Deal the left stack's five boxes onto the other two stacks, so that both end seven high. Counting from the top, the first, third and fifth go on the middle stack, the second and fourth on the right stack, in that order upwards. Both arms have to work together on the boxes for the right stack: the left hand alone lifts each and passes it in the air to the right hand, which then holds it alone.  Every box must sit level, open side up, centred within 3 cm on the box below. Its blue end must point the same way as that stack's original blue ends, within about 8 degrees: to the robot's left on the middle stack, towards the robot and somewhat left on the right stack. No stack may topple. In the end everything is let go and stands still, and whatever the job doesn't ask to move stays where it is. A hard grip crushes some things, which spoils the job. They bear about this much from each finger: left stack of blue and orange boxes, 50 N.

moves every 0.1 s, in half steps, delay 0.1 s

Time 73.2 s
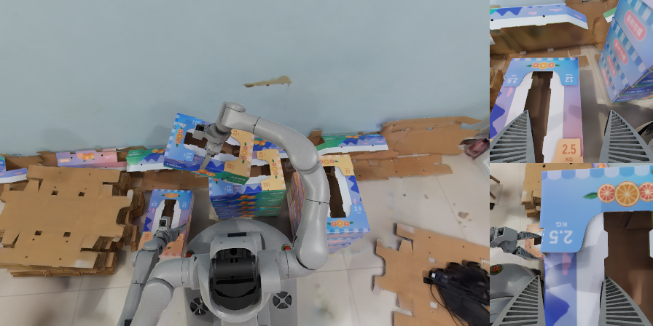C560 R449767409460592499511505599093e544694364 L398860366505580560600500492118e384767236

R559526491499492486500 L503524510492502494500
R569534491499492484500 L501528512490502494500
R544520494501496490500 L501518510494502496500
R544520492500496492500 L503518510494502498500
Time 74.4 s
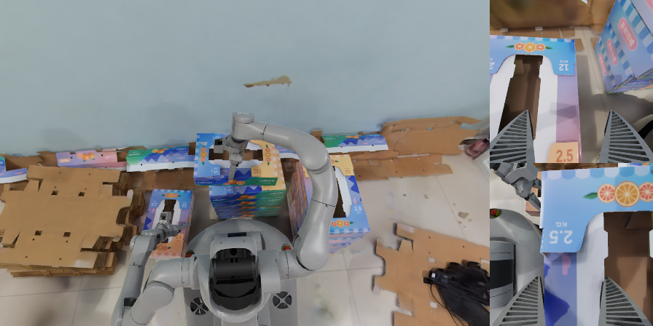C560 R478786404483598493499507600093e555693362 L399874370513587548599491490118e378772253

R540534494500496492500 L501520512
R542538492501496490500 L499518514498502498500
R534532494498498492500 L499514514
R528528495 L499510512
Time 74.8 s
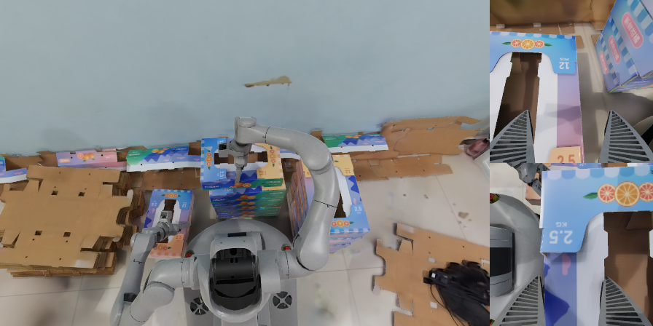C560 R485792403488599493496507600093e557694362 L399879372515587546599489489118e376773257

R520520495498500496500 L500504508498500500500
R514518497 L500500506e491494512
R512520499 Le490490507
R512522499
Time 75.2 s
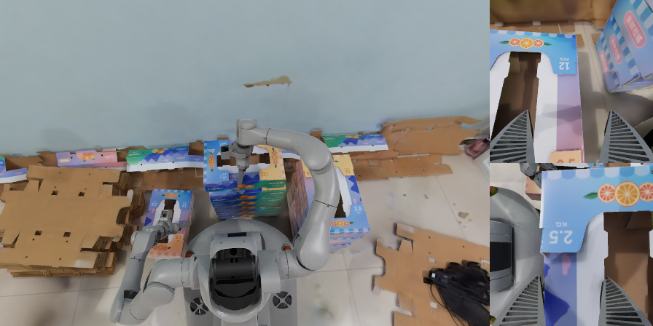C560 R487794402490599492496507600093e557695362 L399879373515588545599489489118e376773259

R512518499500498498500
R510516499
R510514499
R510514499
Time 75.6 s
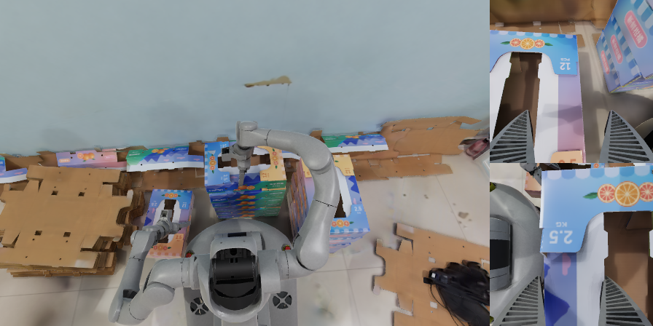C560 R488797402490599492495507600093e558696362 L399879373515588545599489489118e375772260

R510514499
R510512499
R508508498
R506506500 Le492490500
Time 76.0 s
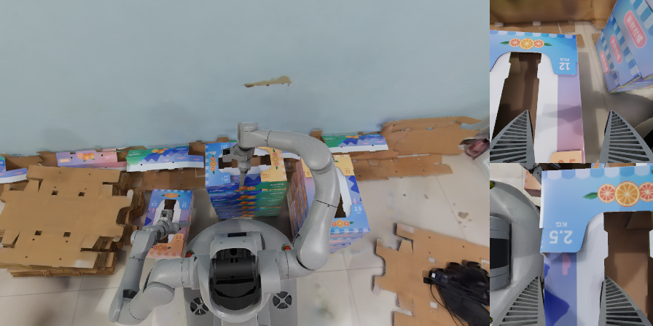C560 R489798402490599492495507600093e559696362 L399879373515588545599489489118e375772260

R506506500 Le492492500
R506506500 L496502498
R504502500 L498502496
hold
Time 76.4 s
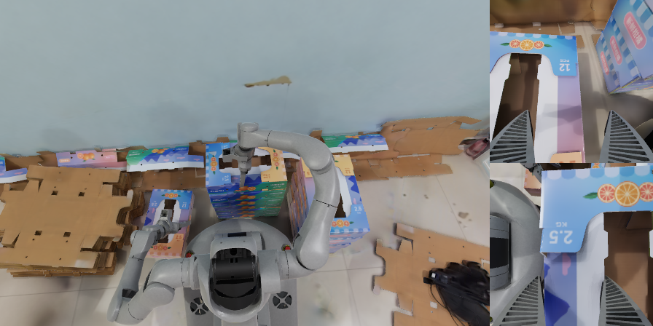C560 R489799402490599492495507600093e559696362 L399879373515588546599489489118e374771260

hold
hold
hold
hold
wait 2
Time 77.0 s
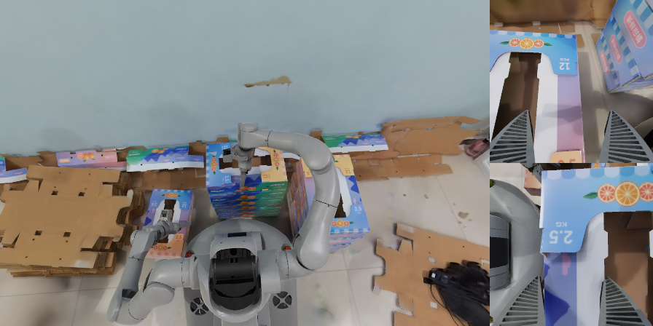C560 R489799402491599492495507600093e559697363 L399879373515588545599489489118e374771260

R500500500500500498527 L483516513502496500500
R500500500500500498527 L467530526502492498500
R502500500500500498518 L480546537500494498500
L498556542
